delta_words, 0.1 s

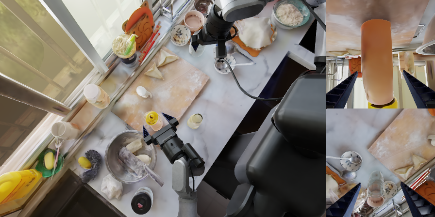R 182 772 426, -1 100 -7, -99 -2 -15, 88. L -43 917 140, -48 54 69, -82 0 -57, 103. Camera 1039, 0 98 21, 100 0 0

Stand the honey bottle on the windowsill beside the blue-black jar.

R right 0 tipaway 0 open 1 L left 4 down 5 away 10 tipaway 0 close 4
